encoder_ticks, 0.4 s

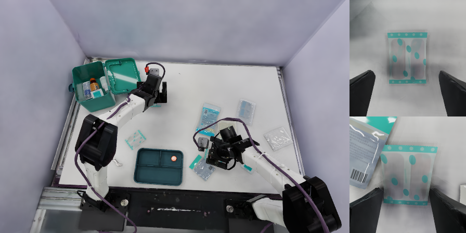R joints 23 87 41 -32 -18 -52, 217 -182 17, 6 36 -93, 98 -20 -2, 62. L joints -22 123 89 -18 -17 -19, 499 143 58, 66 4 -75, 6 -100 -1, 87. Camera 49 10 866, 39 2 -92, 5 -100 0
2314,3038,2516,1679,1848,1453,62,1794,3448,3062,1845,1860,1827,87

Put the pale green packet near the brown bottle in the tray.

2312,3039,2511,1687,1849,1449,57,1792,3463,3041,1880,1858,1825,88
